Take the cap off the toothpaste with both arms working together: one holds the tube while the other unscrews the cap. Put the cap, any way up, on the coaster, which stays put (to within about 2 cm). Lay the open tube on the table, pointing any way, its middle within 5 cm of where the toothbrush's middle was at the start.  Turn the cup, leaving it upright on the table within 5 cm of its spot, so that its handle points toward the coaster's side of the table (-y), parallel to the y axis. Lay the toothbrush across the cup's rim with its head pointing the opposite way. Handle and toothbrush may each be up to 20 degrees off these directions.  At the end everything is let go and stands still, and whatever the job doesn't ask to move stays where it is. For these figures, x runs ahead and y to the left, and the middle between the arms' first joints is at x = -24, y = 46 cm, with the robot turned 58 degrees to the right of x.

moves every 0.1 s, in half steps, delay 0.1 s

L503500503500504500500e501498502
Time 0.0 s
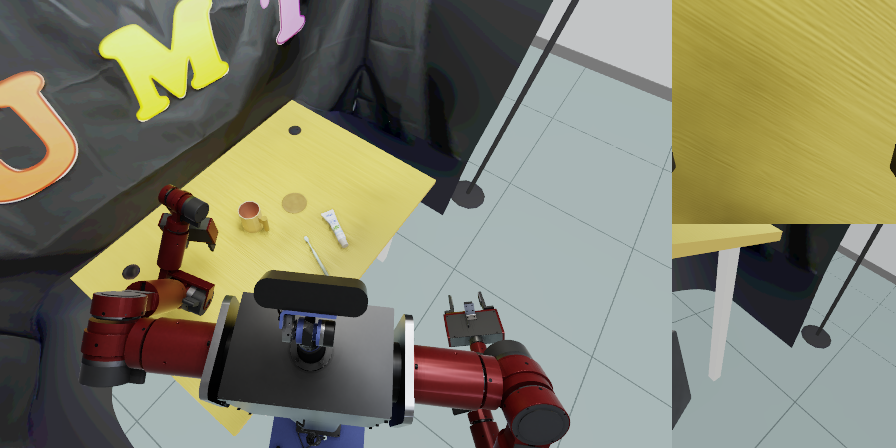C559 R608777351508536593595470503078e595746217 L396777392500600499599500489078e389756348

L514500514500514500500e501494508
L527498529502528499500e502486516
L539496539502540499500e502478525
L550494544501550497500e502472531
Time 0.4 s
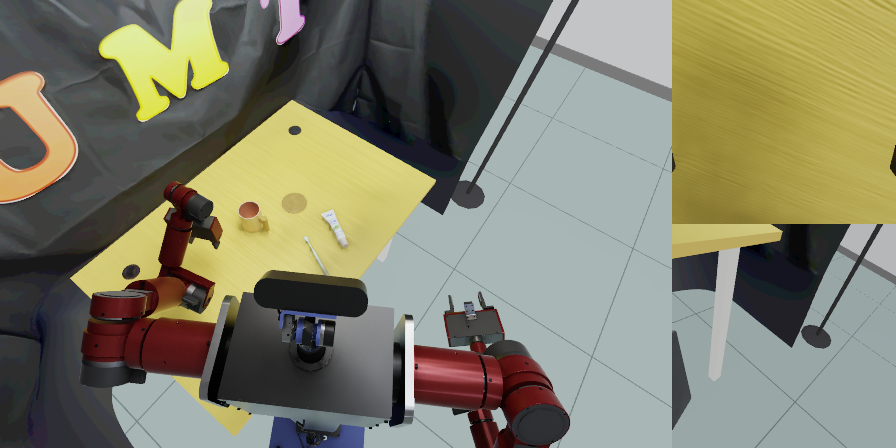C559 R608777351508536593595470503078e595746217 L400777397500600500596500473078e389754350

L555494548501558497500e502466535
L560494551502562499500e503460537
L562496550503566501500e503456539
L559496547501566502500e503452539
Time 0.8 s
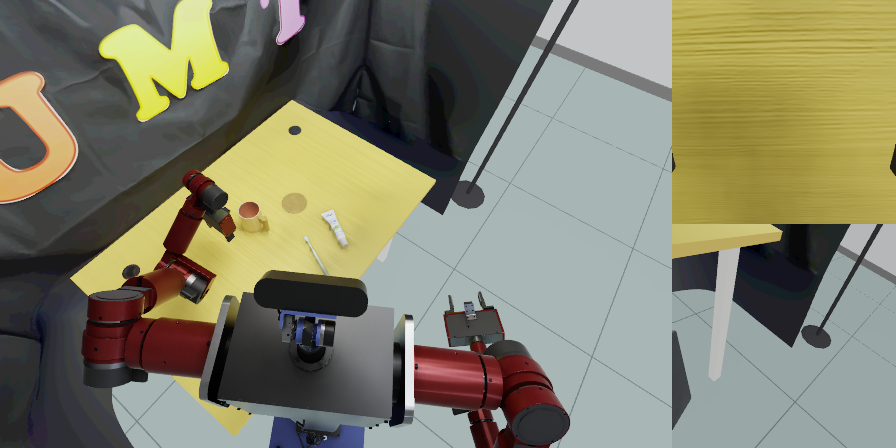C559 R608777351508536593595470503078e595746217 L415776408502600501570499428078e390745359

L553498543498562501500e503450537
L548500538500560500500e504450535
L540500535501556502500e502452531
L532500531501550502500e504450528
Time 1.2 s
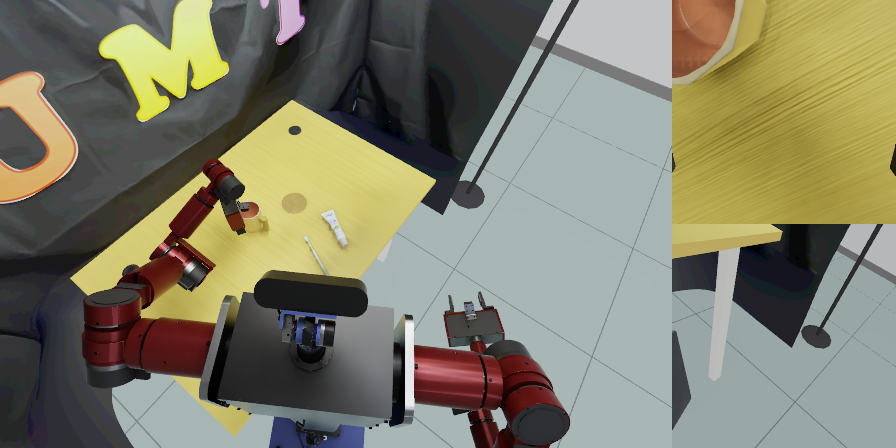C559 R608777351508536593595470503078e595746217 L426777417502600500530499404078e390735366

L523500530501542502500e502454525
L515500524501534502500e503460520
L509500520501528502500e503468514
L503500516500520500500e501476510
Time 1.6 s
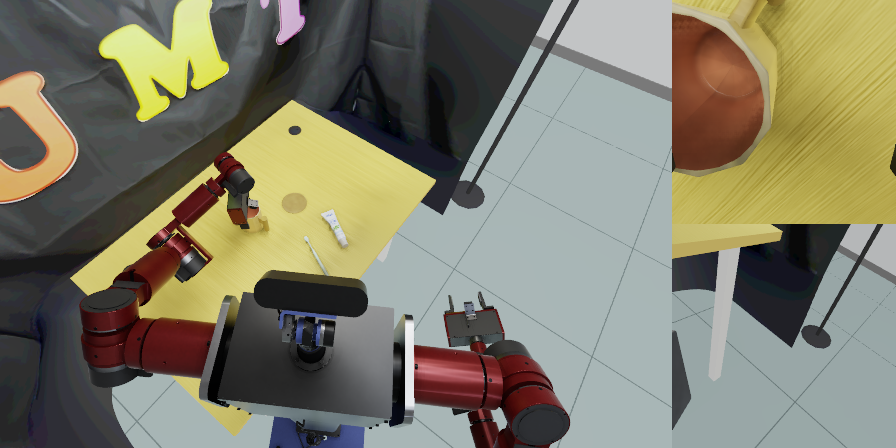C559 R608777351508536593595470503078e595746217 L431777422502600500502500400078e391727370

L501498508500510500500e502486506
Le501494502
hold
hold
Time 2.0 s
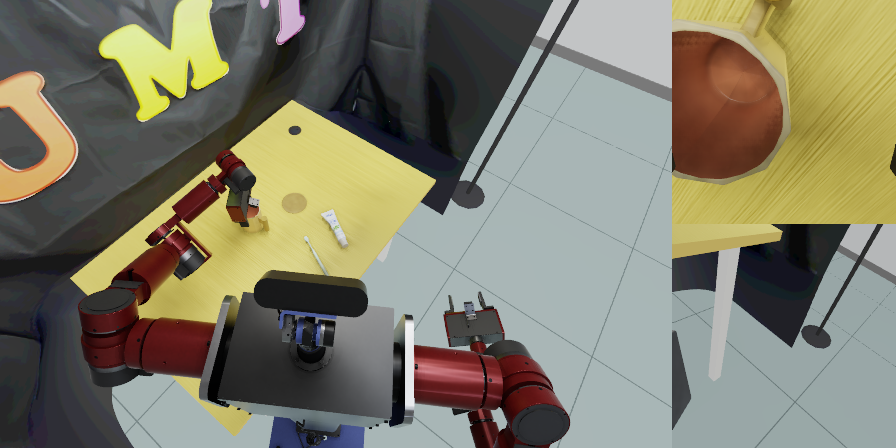C559 R608777351508536593595470503078e595746217 L431777423502600500497500400078e391725371

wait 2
R498500501e500502500
R492498507503500503500e499504504
R484496514505498507500e499510509
R478494521506496506500e500516513
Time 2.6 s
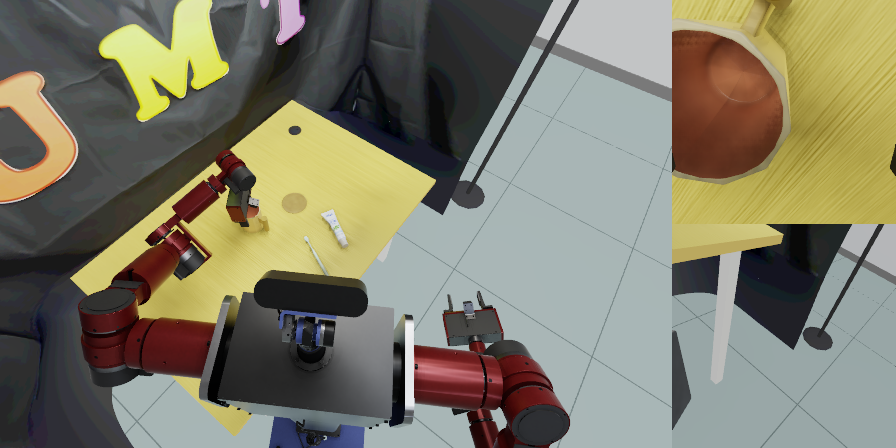C559 R607777352507535593596473503078e595748218 L431777423502600500497500400078e391725371

R468490528510496509500e500520519
R459488534511494513500e500524523
R452484538512492515500e499528528
R443482543512490517500e499530532
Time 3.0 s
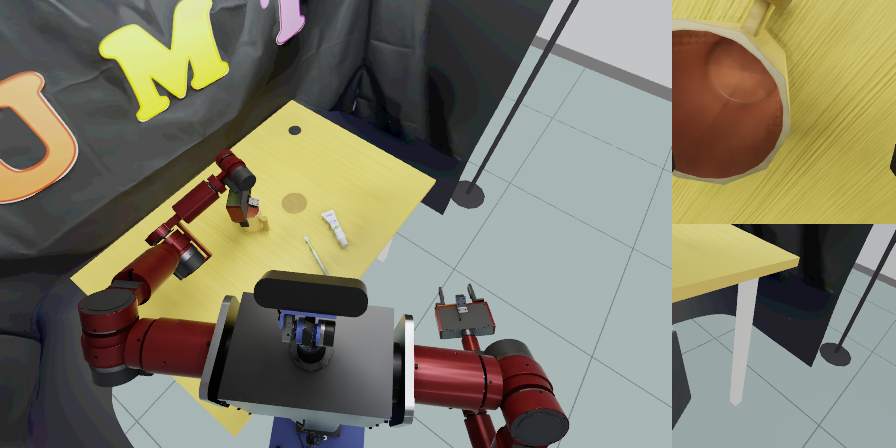C559 R600775358501529596598480505078e595751221 L431777423502600500497500400078e391725371

R434478547514488521500e499534539
R427474547516486520500e498534543
R420472550516484520500e500536547
R411472548514482523500e500536553
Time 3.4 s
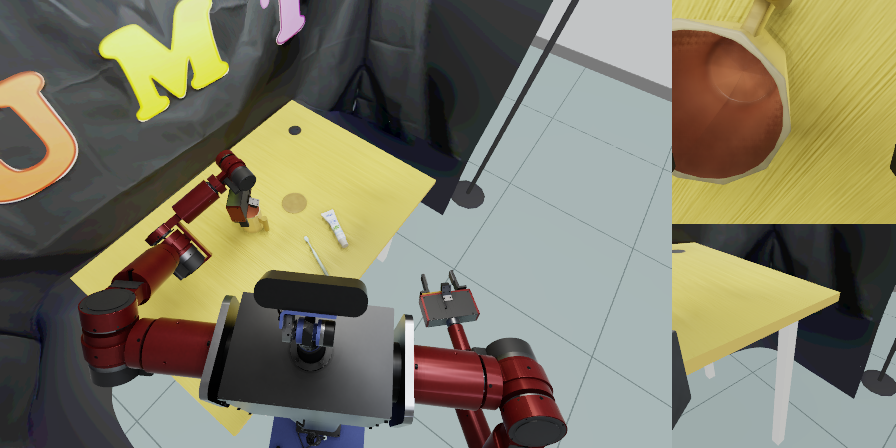C559 R585770368488518598599494513078e594758230 L431777423502600500497500400078e391725371

R404468547512480523500e499536558
R397466545512476521500e501536563
R391462541512472523500e501534568
R387464536510470522500e500530572
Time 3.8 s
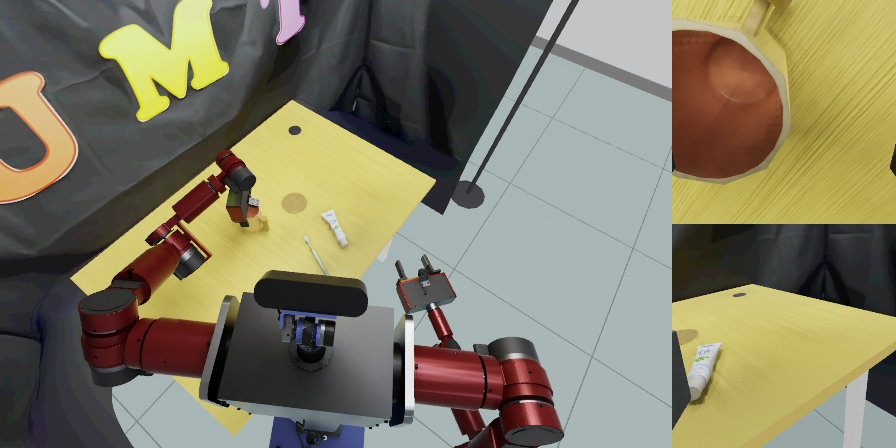C559 R560762378467503594594511533078e594766244 L431777423502600500497500400078e391725371

R384468531507470519500e501528576
R380470526503466516500e498524579
R377474518501464515500e498520584
R378482516500464511500e501516587
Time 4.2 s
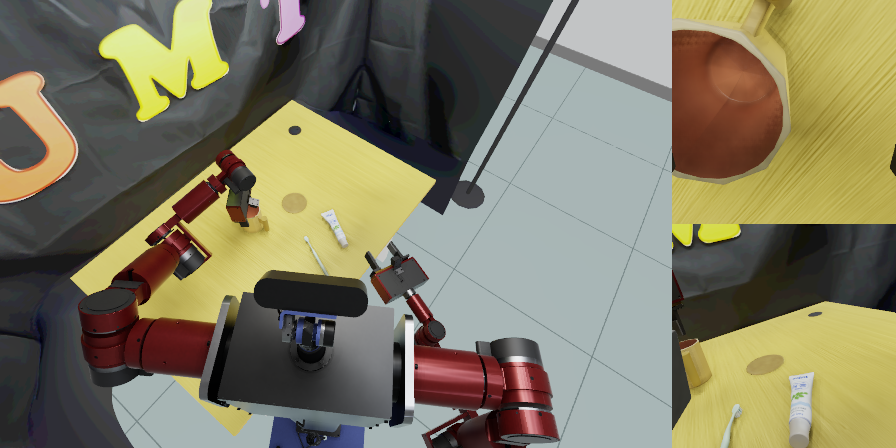C559 R537757383447496585582522553078e594771258 L431777423502600500497500400078e391725371

R380488509496464508500e501510587
R387496504493464505500e499506587
R394504499489464500500e499500587
R402514499487466494500e499496587
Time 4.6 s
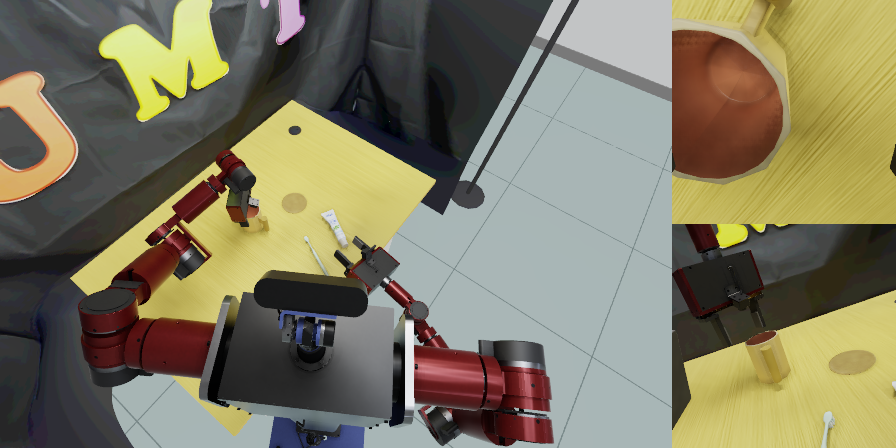C559 R512756383426497567563530571078e594773276 L431777423502600500497500400078e391725371

R413522499486470490500e499490587
R422532500483474487500e500484585
R436540504483478483500e500480583
R450546509483482481500e499476581
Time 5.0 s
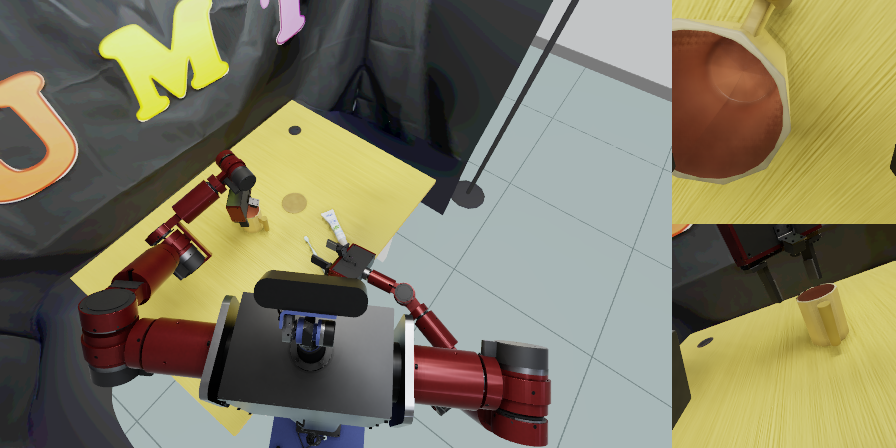C559 R493763383413511549549536579078e594771294 L431777423502600500497500400078e391725371

R463550515481486477500e498470579
R476554521480490473500e498466577
R489554529482496472500e497464571
R503552537484502472500e498462566
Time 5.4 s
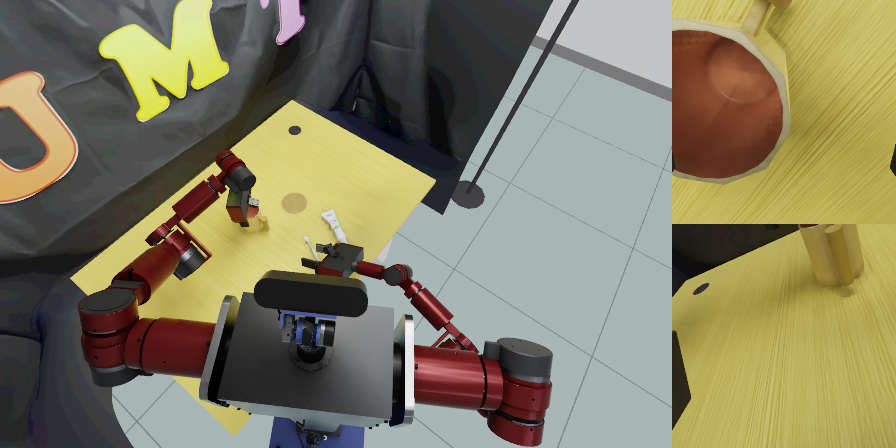C559 R486777386414536536550540577078e594763312 L431777423502600500497500400078e391725371

R515548543484506472500e499460562
R526544548486508473500e497458556
R536538553488512472500e497458552
R543532557489516474500e496458548
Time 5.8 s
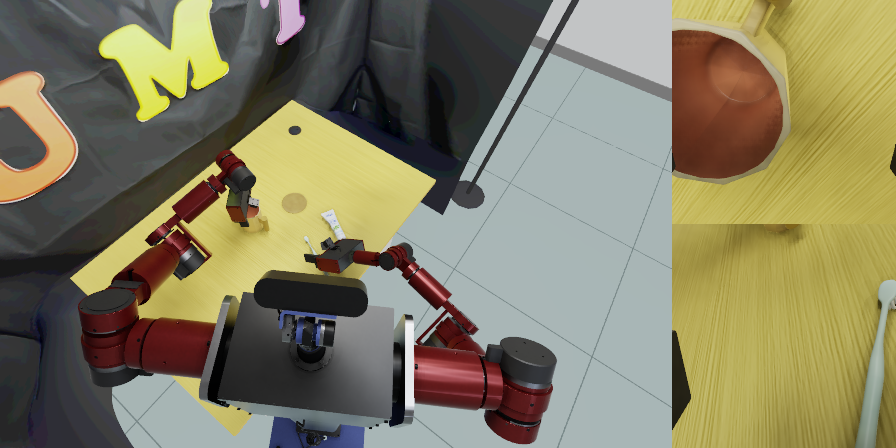C559 R490787394424555536561539569078e593756322 L431777423502600500497500400078e391725371

R546522558492518477500e496460544
R548518557494518477500e497460539
R550512557496518478500e496462536
R550504552498520482500e497466529
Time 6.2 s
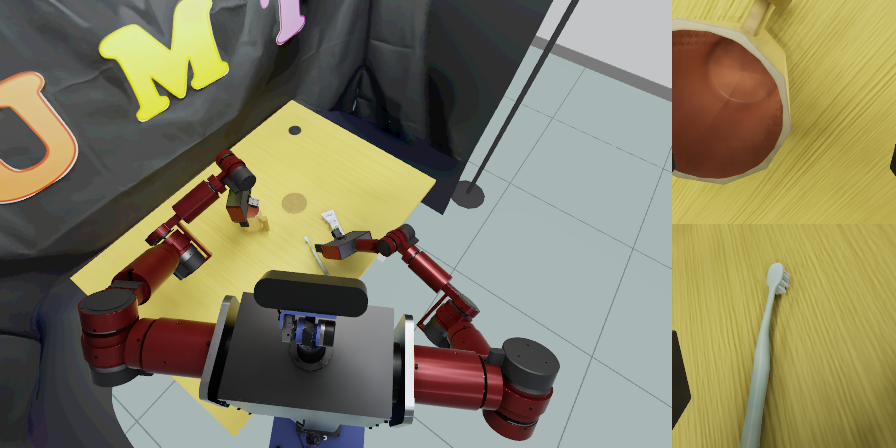C559 R502793408443571541577530556078e592747332 L431777423502600500497500400078e391725371

R547500549499518485500e498470524
R543498544500516487500e497472522
R538496535499516490500e498476518
R529494528499512492500e496480514
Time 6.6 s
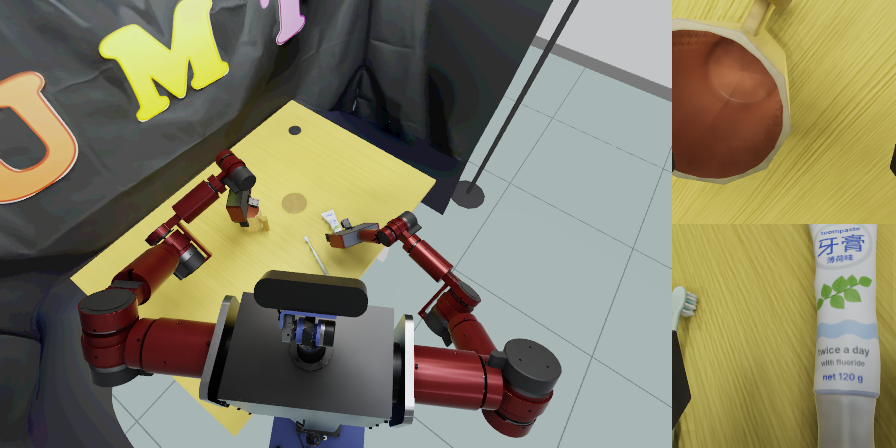C559 R511793416454576546586523546078e592742336 L431777423502600500497500400078e391725371

R520496521502508493500e497486510
R513498512501504496500e498492505
R506498504e499498503
hold
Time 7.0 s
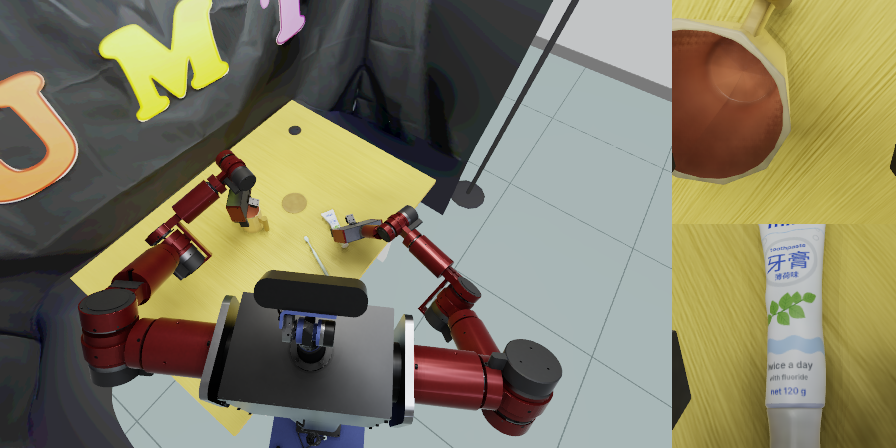C559 R515793419460578548589520542078e592739338 L431777423502600500497500400078e391725371

hold
hold
hold
R494510500505500490465 L500512500500500500460
R489520500509500478465 L498524501500500500460
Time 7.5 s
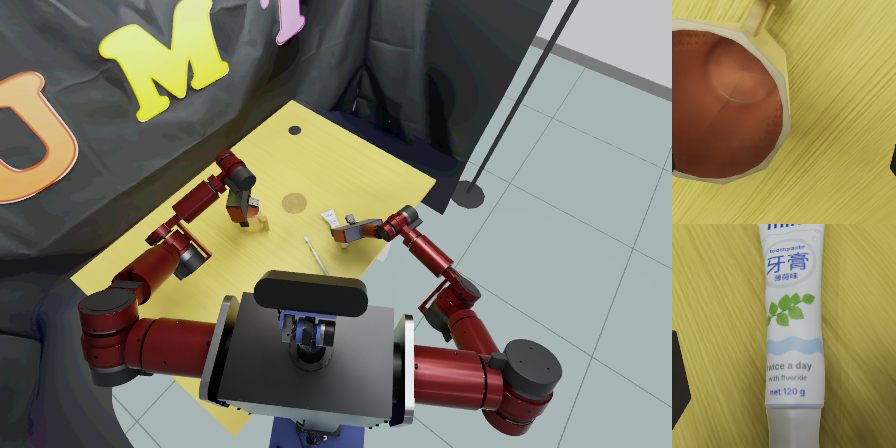C559 R515794420463579549589516542062e590739338 L431777423502600500497500400062e391725371

R487516498508500480481 L497524499498500501471
R489514504505500490500 L497518499500500500489
R491516510 L499514498500500500494
R493514509 L499514498
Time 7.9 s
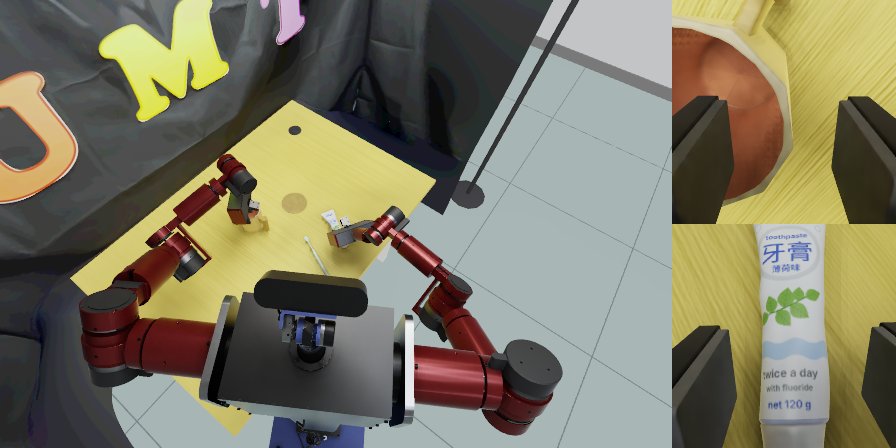C559 R513797421470580553591506542044e584737338 L430782423502600500497500400034e391727370

R494514506e480508492 L500512500
R496512508e480508490 L500510500
R493512505 L500508500
R495508504 L499506498
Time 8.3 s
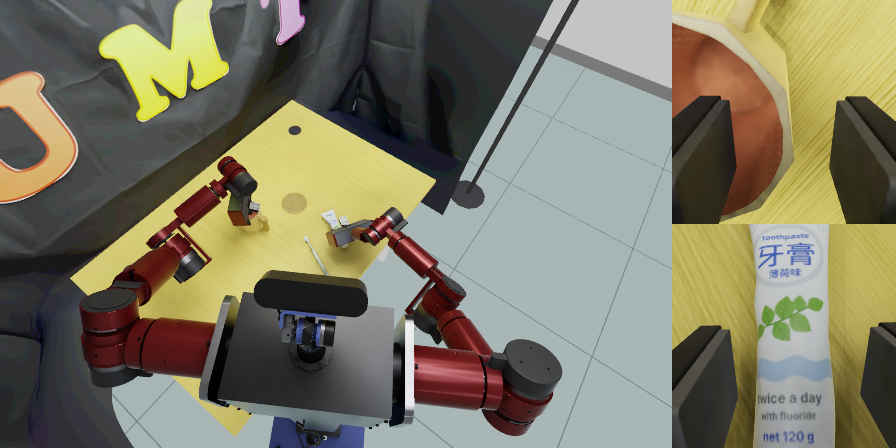C559 R512800422470580553591506542044e581738337 L430784423502600499498499400034e391728370

R495508504 L499506498
R495508504 L500508500
R497508503 L500508500
R498508505 L500506500
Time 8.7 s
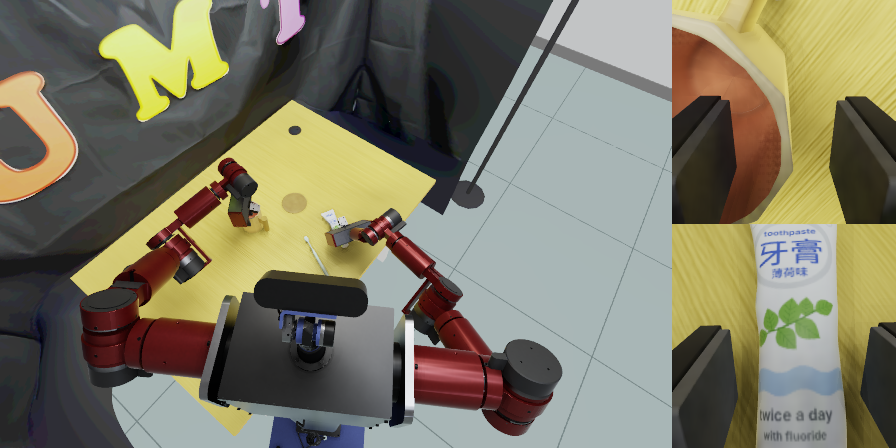C559 R511801423470580553591506542044e579737337 L430785423502600499498499400034e391729369

R498506505 L500504500
R497504503 L500504500
R499504503 L500504500
R499504503 L500504500
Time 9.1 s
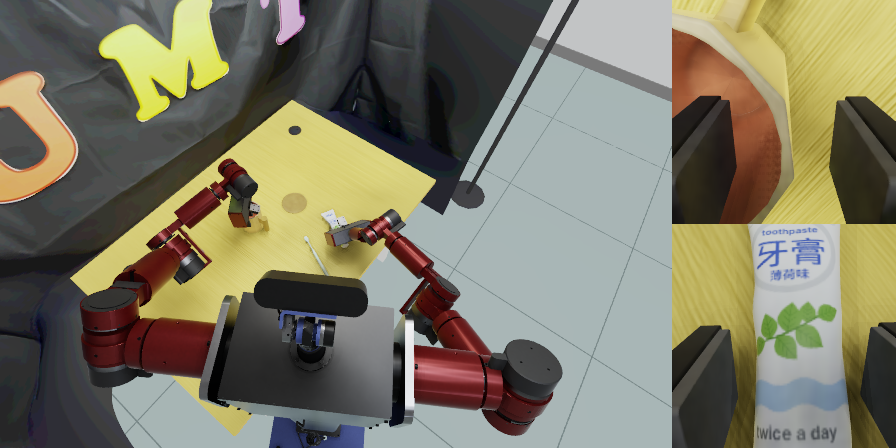C559 R511803424470580552591506542044e577737337 L430786423502600499498499400034e391729369

R499504503 L500504500
R496504501 L499504498
R499504503 L499504498
R499504503
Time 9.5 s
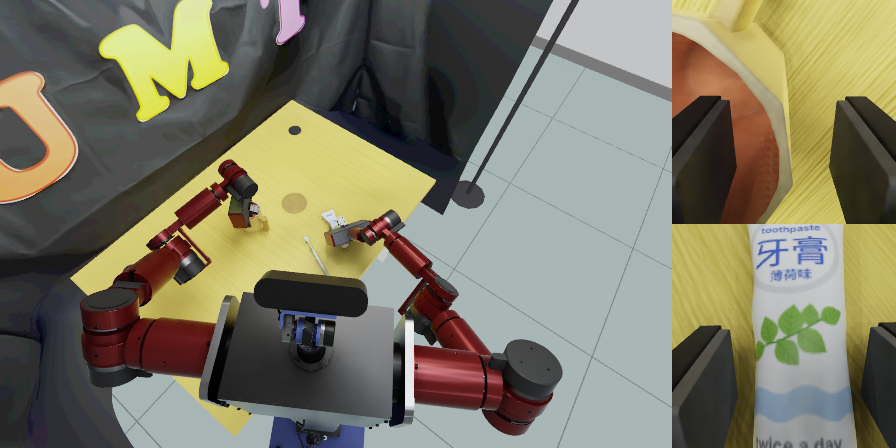C559 R510804424470580552591506542044e575737337 L430787423502600499497499400034e390729369

R499504503 L500502500
R498504501 L500504500
R499504503 L500504500
R499504503 L500504500
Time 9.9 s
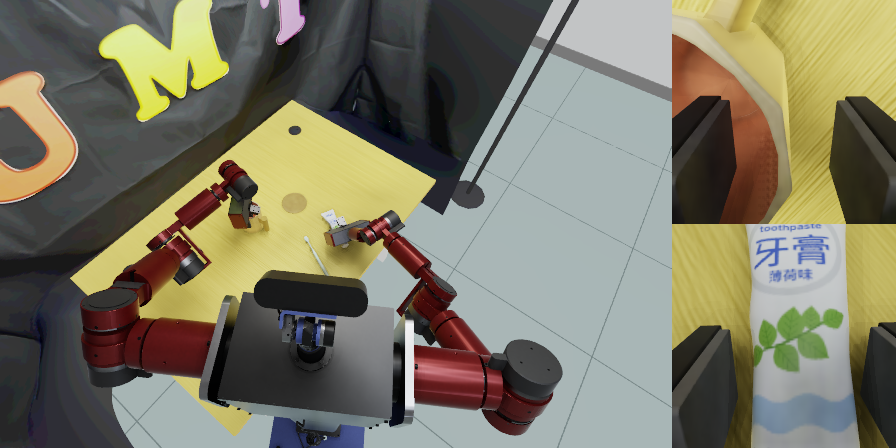C559 R510805425470580553591506542044e574736337 L430787423502600499498499400034e390730369

R497502503
R497502503 L500504500
hold
hold
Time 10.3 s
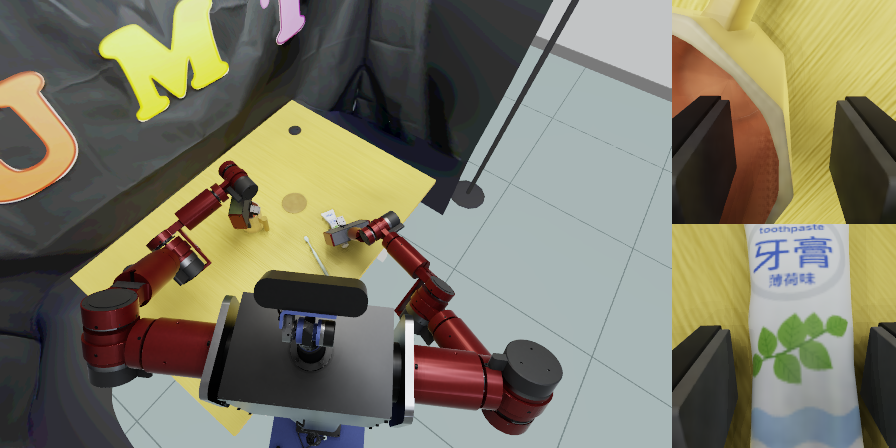C559 R510805425470580552591506542044e573735337 L430788423502600499498499400034e390730369

hold
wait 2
R500500500500500500495 L500500500500500500495
R500500500500500500495 L500500500500500500495
R500502500500500500490 L500500500500500500490
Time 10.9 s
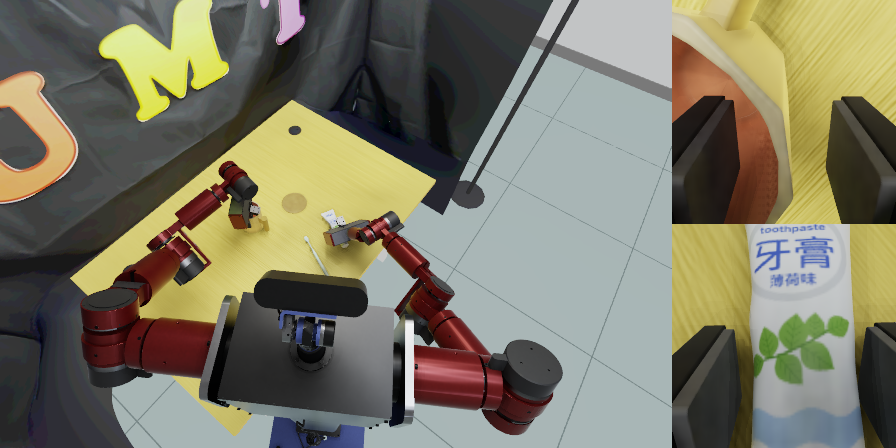C559 R510805425470580552591506542040e573735337 L430788423502600499497499400030e390730369

R500502500500500500490 L500500500500500500490
R499500498500500500490 L500500500500500500490
R500500500500500500490 L500500500500500500490
R502500499500500500490 L500500500500500500491
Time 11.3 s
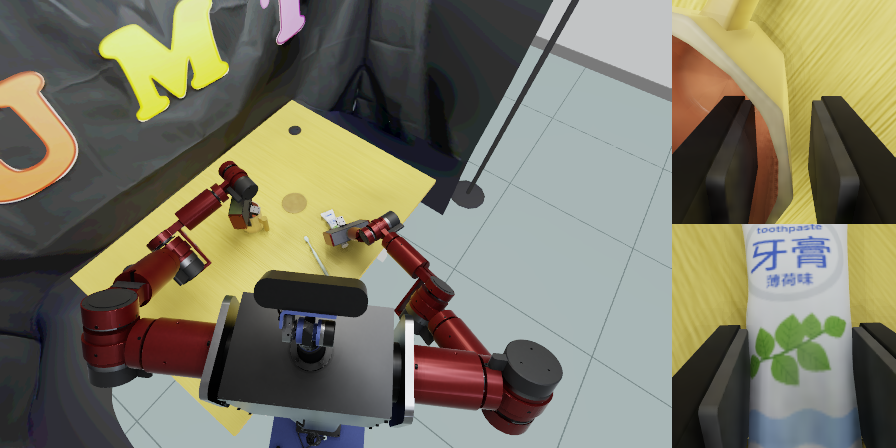C559 R510805426470580553591506542032e573735337 L430788423502600499497499400015e390730369

R500500500500500500495 L500500500500500500493
R500502500500500500495 L500500500500500500495
R499500498500500500495 L500500500500500500495
R500498500500500500505 L500500500500500500495
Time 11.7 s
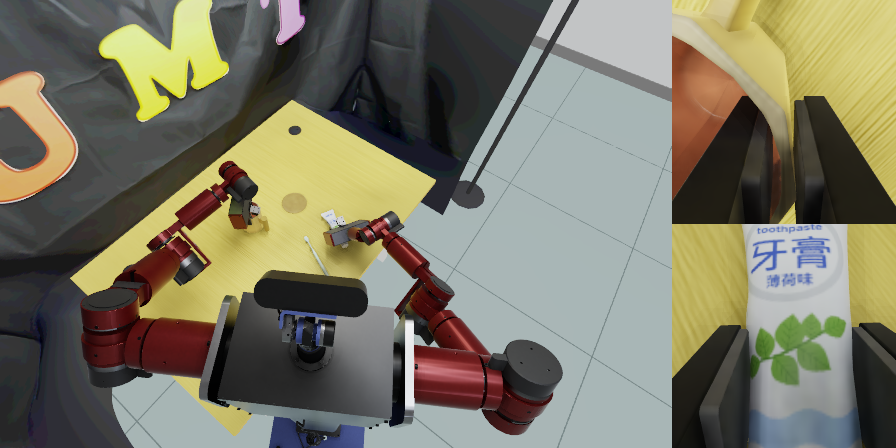C559 R509805425470580553590506542032e573735337 L430788423502600499497499400007e390730369

L500500500500500500495
L500500500500500500505
R503490503495512510500 L504498501500486500500
R506482504490524520500 L509494501500472500500
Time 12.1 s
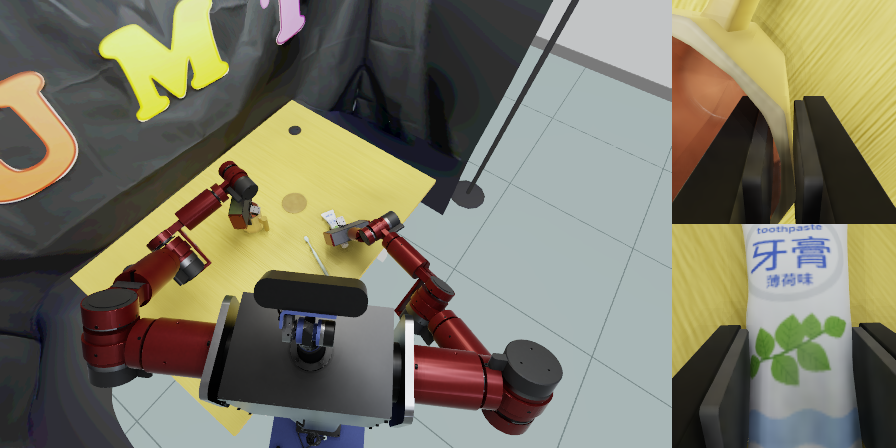C559 R510804425470580552592510538032e574736337 L430788423502600500502499400007e391730369

R508478506489528523500 L513496500500470500500
R508478506489530523500 L513500502500470500500
R507478508489528523500 L511500502500468500500
R507476508489528523500 L511498502500468500500
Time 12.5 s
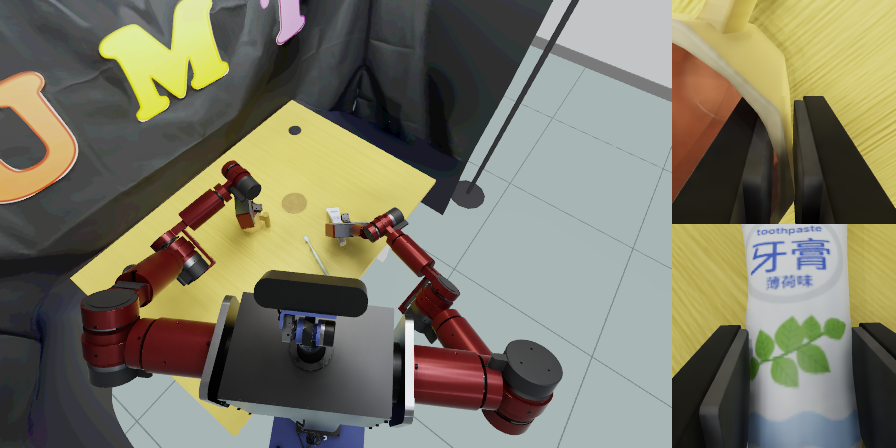C559 R511800426467579552594529516032e577736338 L432788423501600500526500404007e394730369

R506476506489528523500 L512500504500470500500
R506478506489528523500 L512500504500468500500
R508478506489528523500 L512498504500468500500
R508476506488528521500 L512498504500470500500
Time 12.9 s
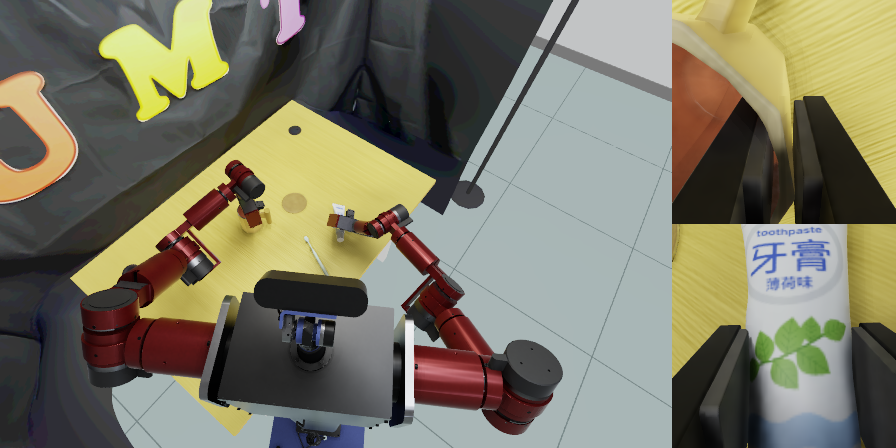C559 R512795427465577553589546493032e580736338 L434788424501600500549500413007e397731368

R508478506488530521500 L510500505501470497500
R506476506489528523500 L511500507501468497500
R506478506489528523500 L511500507500468500500
R506478506491528522500 L511498507500472500500
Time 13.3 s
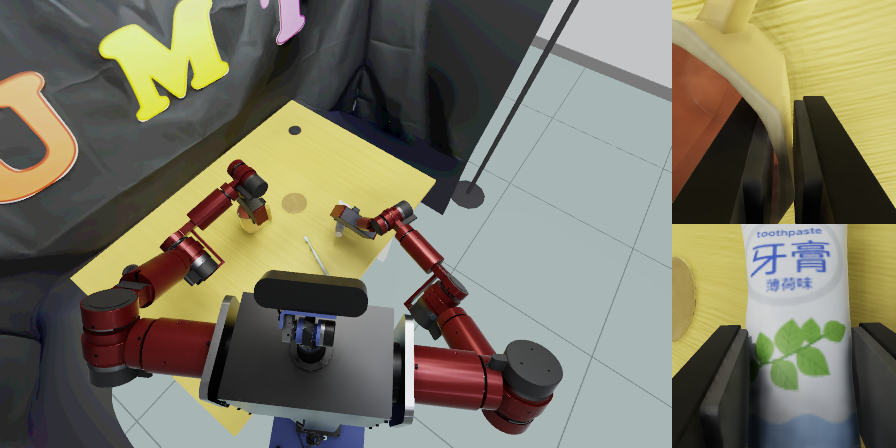C559 R514791428464576554577557472032e583736339 L436788425502600501566500425007e400730368

R504486505496514512500 L506498504500484500500
R506490504495514510500 L504500505500484500500
R505486502493520515500e499508496 L506500504500478500500
R503484503493518515500e499508496 L506498504500480500500
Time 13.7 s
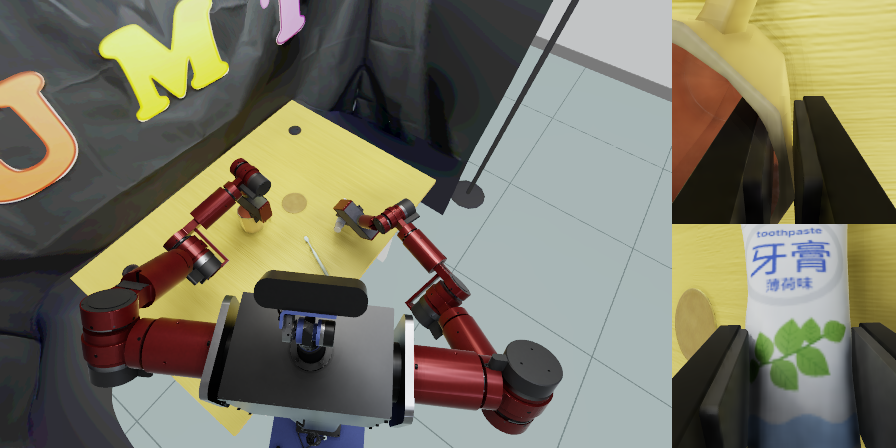C559 R515787429463574556564564457032e584737339 L437788427501600501579500438007e402729368

R499486503493516515500 L504498505500482500500
R503488503494516513500 L504498505500482500500
R503488503493514511500 L506500504500484500500
R503490503495512510500 L504500505500486500500
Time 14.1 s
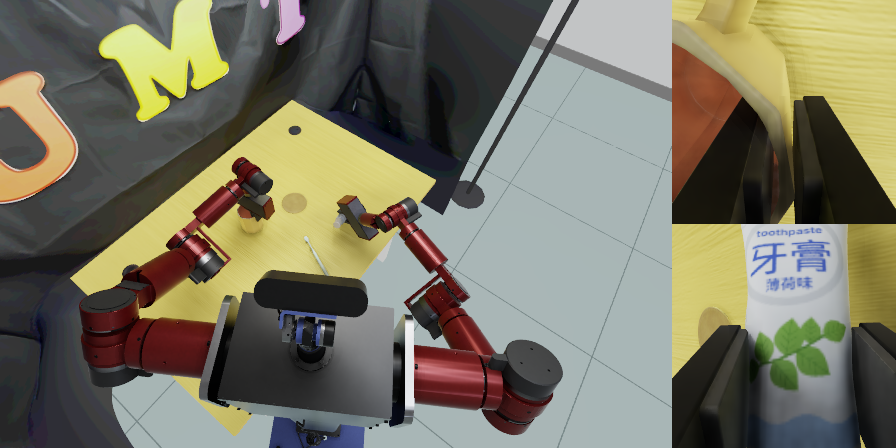C559 R516785430462574556551567446032e584738338 L438788428501600501586500449007e404728369

R503490503497512510500 L504498505500488500500
R503492501496510508500 L504498505500488500500
R503492501496510508500 L503498503499488498500
R503492501496510508500 L501498504499490498500
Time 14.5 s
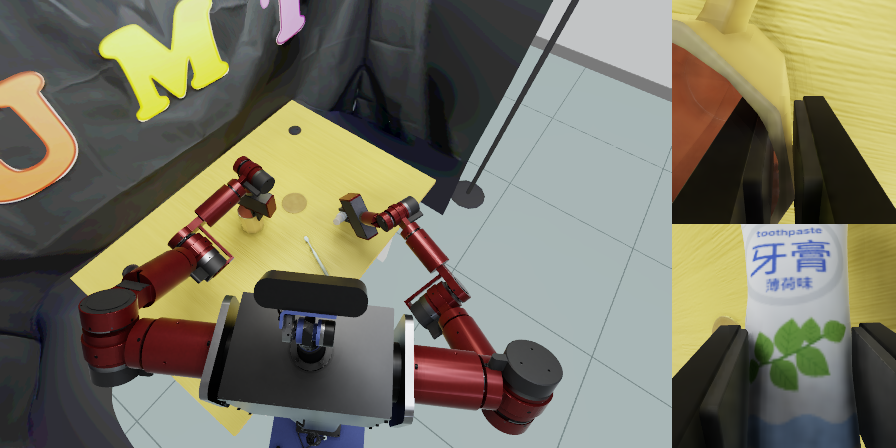C559 R516783430462573557543568441032e585738339 L438788428501600501590500457007e406727369

R501494502496508506500 L501500504500492500500
R501494502496506506500 L503500501500492500500
R501494502498506505500 L503498501500492500500
R501496502492518513500 L501500504500490500500
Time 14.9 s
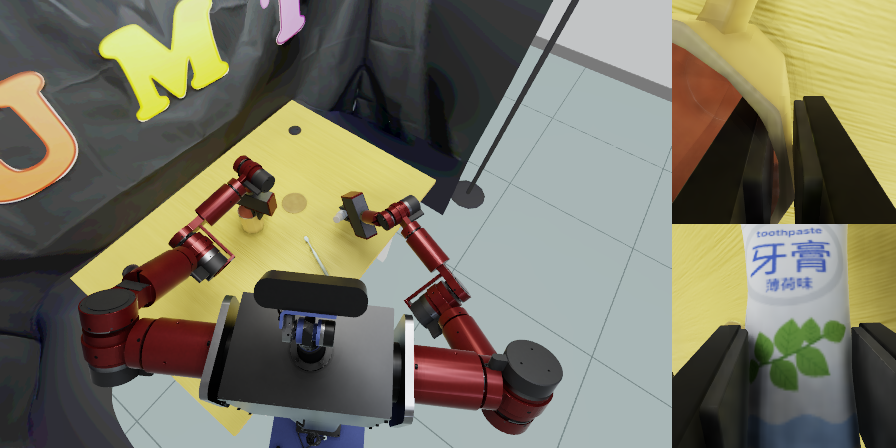C559 R516782430462573557536569437032e585738339 L439788429501600501593499463007e407726369

R500498500485530524500 L502500506502488499500
R499500498484532527500 L502500506500488500500
R499502498483532525500 L503500503500486500500
R500500500485528522500 L503498503500488500500
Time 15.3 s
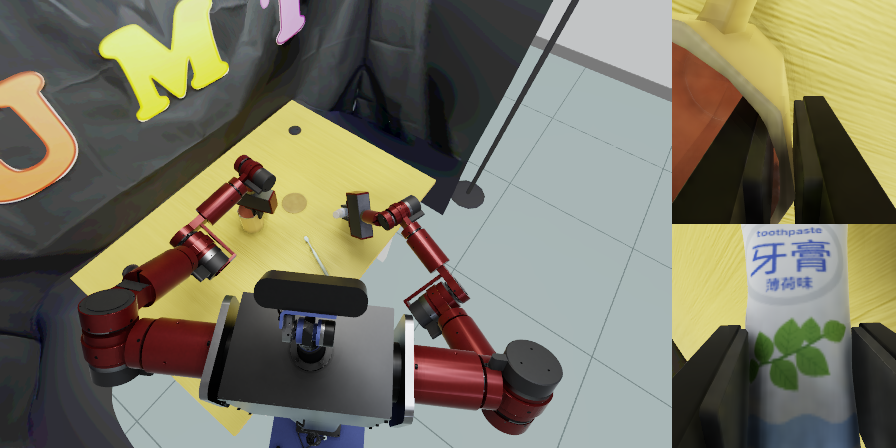C559 R516782430463572558506564424032e585738338 L439788430501600501596499473007e408725369

R498498501485528524500e505496502 L501500504500488500500
R498500501484532527500e508496504 L501500504500486500500
R503500501483532525500 L501500504500486500500
R502500499483532525500 L502498506500486500500
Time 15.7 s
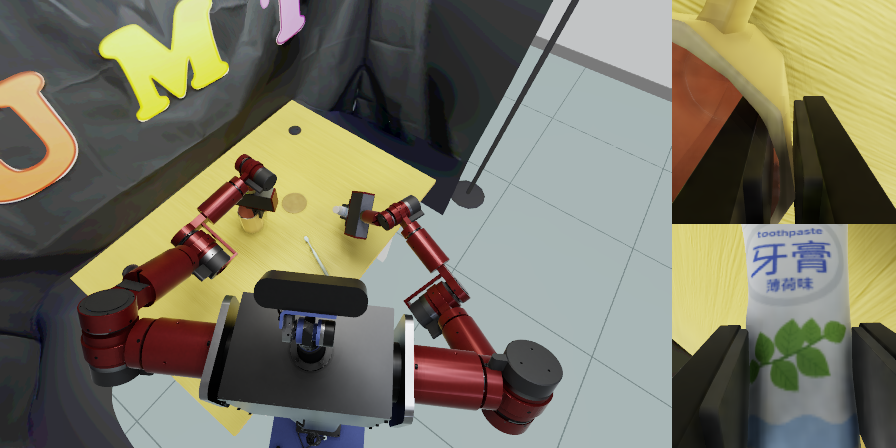C559 R516782430462572558476553418032e585738338 L439788431501600501598500482007e409724369

R500500500486528522500 L501498504500488500500
R498500501493512511500
hold
hold
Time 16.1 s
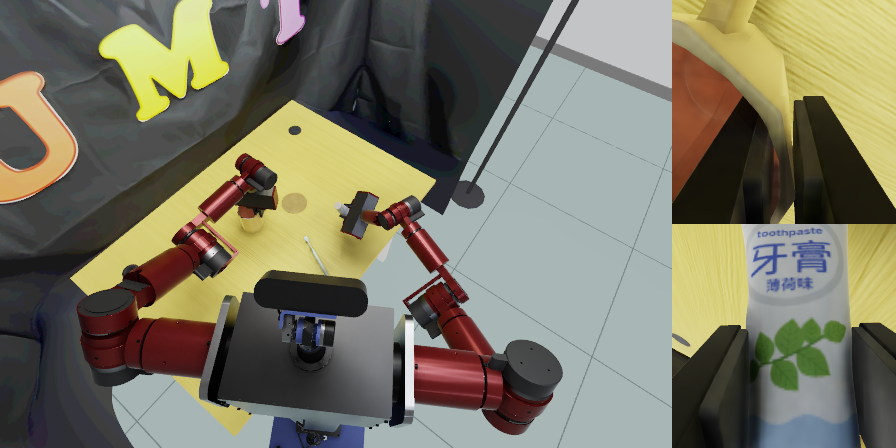C559 R516782430462572558461544419032e584739338 L439788431501600501599500487007e409723370

hold
hold
L501500502500500500536
L501500502500500500536
L500500500500500500521
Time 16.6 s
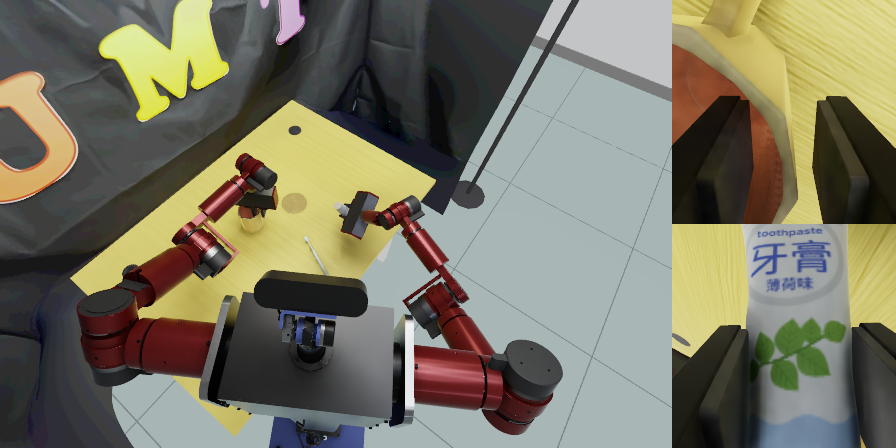C559 R516782430462572558461545419032e584739338 L439788431501600501599500487041e410723370

hold
hold
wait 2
L500488500
L500476500
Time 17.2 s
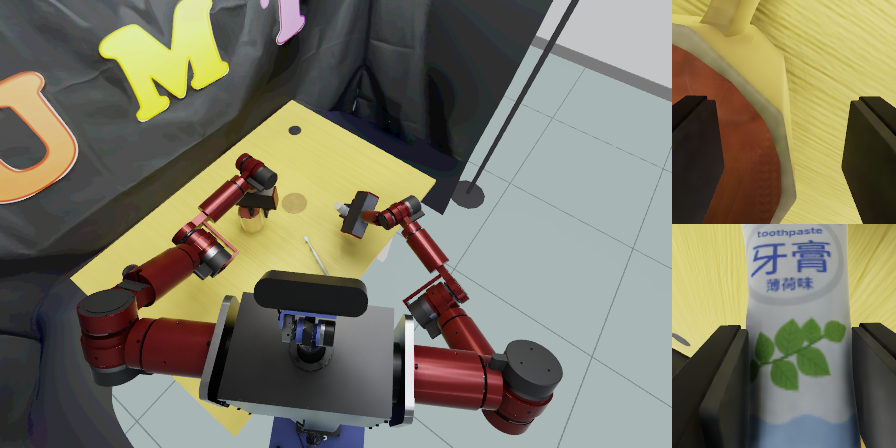C559 R516782430462572558461545419032e584739338 L439787431501600501599500487042e410722370

L501472502
L501472502
L500472500
L500482500
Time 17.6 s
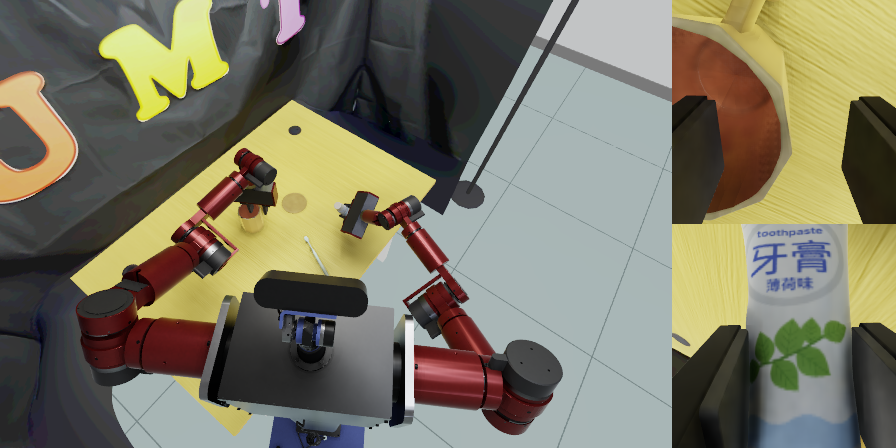C559 R516782430462572558461545419032e584739338 L439781431501600501599500487042e409721370

L501494502
hold
hold
hold
